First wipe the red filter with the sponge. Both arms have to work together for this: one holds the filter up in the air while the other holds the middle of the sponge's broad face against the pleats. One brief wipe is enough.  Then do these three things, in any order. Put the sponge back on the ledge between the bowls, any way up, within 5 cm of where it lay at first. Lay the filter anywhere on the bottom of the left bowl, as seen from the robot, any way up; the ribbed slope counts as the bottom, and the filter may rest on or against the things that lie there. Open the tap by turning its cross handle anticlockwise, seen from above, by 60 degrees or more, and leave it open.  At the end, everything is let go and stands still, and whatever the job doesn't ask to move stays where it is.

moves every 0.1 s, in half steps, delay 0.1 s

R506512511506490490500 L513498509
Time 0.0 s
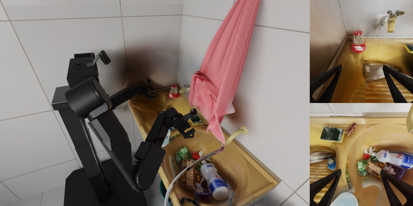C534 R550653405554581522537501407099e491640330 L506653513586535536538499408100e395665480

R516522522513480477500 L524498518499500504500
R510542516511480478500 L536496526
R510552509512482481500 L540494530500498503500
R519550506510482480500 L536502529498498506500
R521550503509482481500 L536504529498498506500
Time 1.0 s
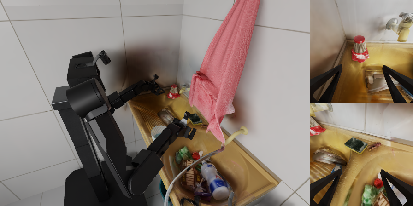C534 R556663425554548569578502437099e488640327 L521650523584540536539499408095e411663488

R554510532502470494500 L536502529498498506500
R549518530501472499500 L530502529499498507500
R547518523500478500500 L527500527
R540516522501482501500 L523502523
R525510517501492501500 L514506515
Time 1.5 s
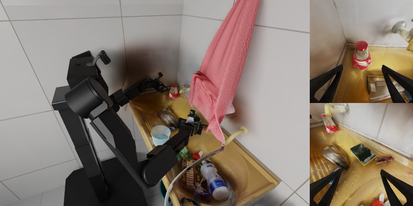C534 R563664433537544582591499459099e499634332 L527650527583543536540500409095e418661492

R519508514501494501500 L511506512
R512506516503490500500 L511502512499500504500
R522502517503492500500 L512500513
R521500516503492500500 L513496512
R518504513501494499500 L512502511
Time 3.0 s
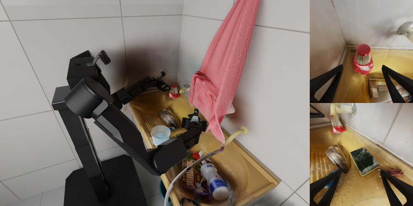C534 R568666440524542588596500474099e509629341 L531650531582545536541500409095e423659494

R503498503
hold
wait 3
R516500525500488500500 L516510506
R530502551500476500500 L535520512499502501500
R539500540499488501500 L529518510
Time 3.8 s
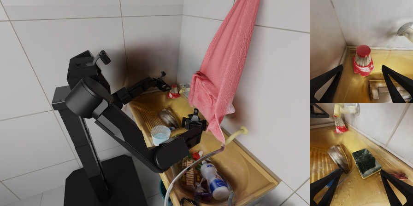C534 R568666443517541590598499482099e511628344 L534651532582545536540500408095e424658495

R534510528495496503500 L528520511
R520528520492494503500 L529522512500502500500
R519536524488496505500 L536528513
R512512535489498504500 L533526514500502503500
R506516521485500502500 L530524511
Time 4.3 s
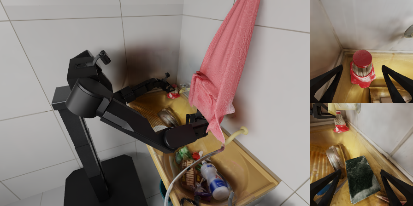C534 R574667453509545589599500490099e520620360 L542654534583545534538500408095e430655498

R502524510485502502500 L529524512
R499524507485500502500 L523520510
R499520510483500501500 L517518507
R498510509489500501483 L509512502499502501482
R492502506497500500483 L503508500499502501482
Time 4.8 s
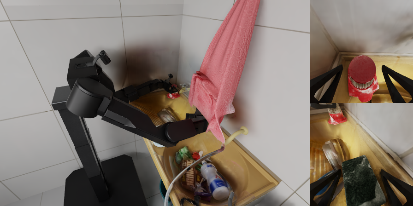C534 R574672457508557581600500490091e521618367 L548658537583546533537500407086e435653499

R490500502501500501474 L499502501500500500476
R486500501501500501484 L499500501500498500487
R487498499503500500473 L499500501500498500476
R487502499504500501483 L499500499500500500485
R491508492501500501487 L500500497500500500489
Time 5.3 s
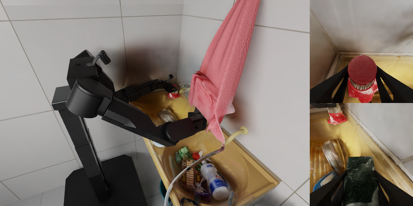C534 R573672458509558581600499490060e520619366 L548659537583546533537500407058e435653500

R494508489500500503487 L500500500500500500489
R494508489500500503487 L500500497500500500489
R479490484513504501490 L492484491
R465474477525506498490 L486468482
R437474468521498500490 L475460470502504494490
R426472475513496501490 L468458461505508491490
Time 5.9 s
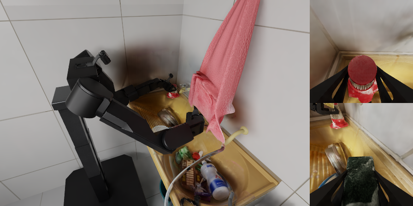C534 R567670454511549586599502487060e516625358 L546654535583546533537500407058e434653499

R439466491510494498490 L465478464502508494490
R432470493508492499490 L468484464501506493490
R431480484501492501490 L469478462501506493490
R419484477501490501490 L466476457501508493490
R444488485500494500490 L474482469502506494490
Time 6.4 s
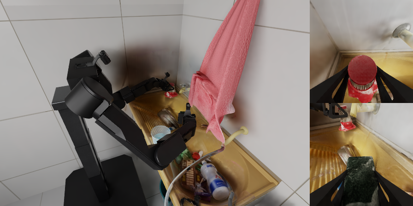C534 R552665450506546588600503491060e509631345 L540650528586542529532500405058e427657496

R444480488502496504490 L468482464502506494490
R436472488503496508490 L460480451501508493490
R433478486502494507490 L458480447501510493490
R440476492501496514490 L458480442502512491490
R448462499503500521490 L456472435502514489490
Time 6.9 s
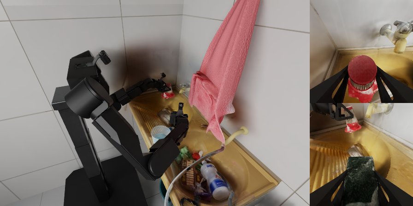C534 R539661448500547588599513493060e503634338 L532648519589539524526500404058e419660493

R462468498505498512490 L463478446502510491490
R469468502505500518490 L465480445501510493490
R476466506503506530490 L466478436501514490490
R481468507504504520490 L469482441499514492490
R474466512506502521490 L471486437499514492490
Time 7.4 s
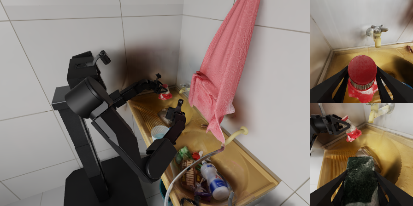C534 R533653449495543590595531490060e501635337 L525644507593534516517501401058e411662490

R471464515505504531490 L472480430499516489490
R473466516506502521490 L473482436498514490490
R470460522508500521490 L475486435497516492490
R469458520508502531490 L477482426498518490490
R473464519507502522490 L478484435499516492490
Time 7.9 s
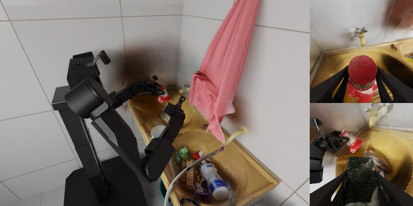C534 R529646451490540591583554486060e500637338 L521641494596528504504500400058e405663487

R469462520508502521490 L476486433499516492490
R467460519508504531490 L473482428499518489490
R470464516507500522490 L475484435498516490490
R469460518510500519490 L475488438497514492490
R473464516507504525490 L478484440497514492490
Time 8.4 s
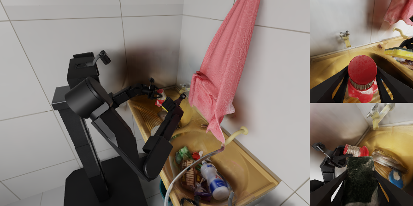C534 R525638453487534593569571484060e499640340 L517639482597522493492501400058e400664485

R471462517507502522490 L476484433497516492490
R475472513506498511490 L482486457497510495490
R481476510505498510490 L485488466497508495490
R485480508504500514490 L485486466497508495490
R482478511506500511490 L482490460497510495490
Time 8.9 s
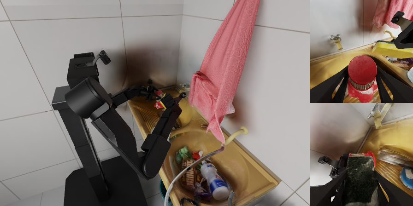C534 R523633455485530594557580484060e498641342 L515638473597519484484501401058e398664484

R481480510506500508490 L484490464497508495490
R482484508503498508490 L485490471498506496490
R482484508503498508490 L486490474498506496490
R486482509505500507490 L486488474498506496490
R486482509505500507490 L486492474497504497490
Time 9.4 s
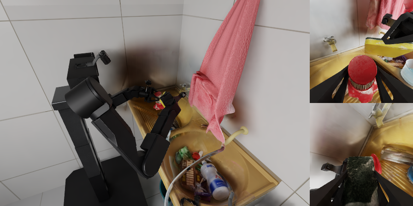C534 R521630456484528595552584484060e497642344 L513637468597516480479501402058e397664483

R486484507505498507490 L487490475
R488488505504498504490 L489490479
R490492505 L491492486
R490494505 L491494492
R490494505 L491494492
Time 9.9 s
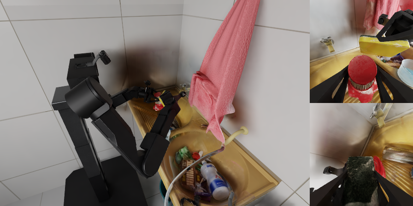C534 R521629457484527595549586484060e497643345 L513637466596516478478501402058e397664482

R489494506 L491494492
R492496503 L491494492
R494500500 L494496492
L497496495
L498498496
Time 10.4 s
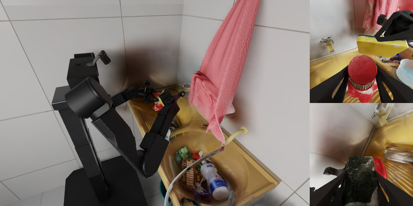C534 R519629457483525595549586486059e497643345 L512636465596515478478500402058e396665482

hold
hold
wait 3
R488512511500496500490
R476524519499494501490
R476532527497496503490
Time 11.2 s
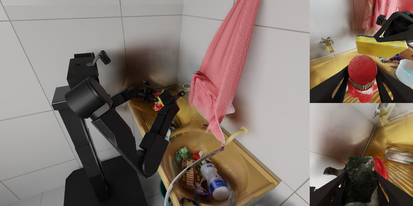C534 R518628458482524595549586487059e496644346 L511636465596515478478500403058e396665481

R479534530496496502490
R493524529
R503522530
R509518532
R508514531 L501496501
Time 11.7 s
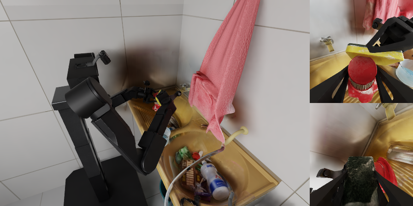C534 R515632463481524595549587488059e495646350 L511637465596516479478500402058e396665481

R507512528 L501496501
R504510522 L501496499
R503510521
R504510522
R504508525
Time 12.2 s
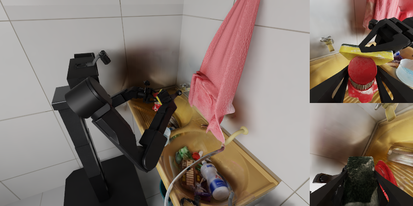C534 R516632467481524595548587488059e496646353 L511637465596516479478500402058e396665481

R506508527
R503510521
R501510514
R499510510
R499510510
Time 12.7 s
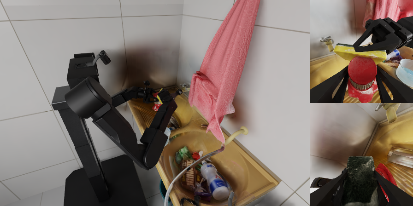C534 R517632469480524595548587488059e497646356 L511637465596516479478500402058e396665481

R499510510
R499510510
R499508507
R498508506
R497506503
R497506503
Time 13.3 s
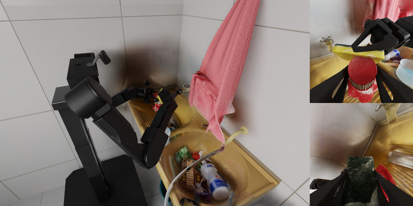C534 R517632470480525595549586488059e498645356 L511637465596516479478500402058e396665481

R497506503
R497506503
R497506503
R497504503
R497506503
R496504502
R496504502
R496504502
R496504502
R496504502
R515498498498498496490 L496502502
R535494491497496492490 L490506505
R547506480495498482490 L491514508499500504490
R553518470494500476490 L492522512498496511490
R548536457491498471490 L496532520500490518490
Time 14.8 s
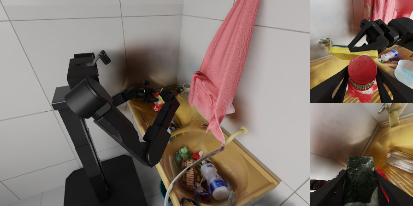C534 R520633470477528593558581490059e501643356 L511636464596516477477499403057e396665481

R549544453489500464490 L500536521500488521490
R544544451489498464490 L504538520497486524490
R540544452491496462490 L510540516496484529490
R542544452491498462490 L516538515495484530490
R542542452491498465490 L519536517496484529490
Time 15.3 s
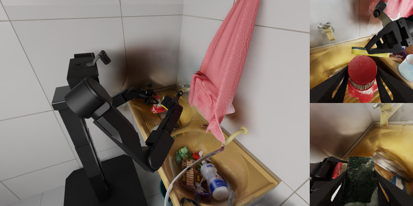C534 R525646462482541589582557490059e502639349 L511644467592536486487495401057e399665478

R542540452492498464490 L521540519496484529490
R542542452491498462490 L519552517495484533490
R541542451491496462490 L521560519494484534490
R541542451492496464490 L521562519492484533490e538498502
R548538454492498466490 L522572520495484533490e537496509
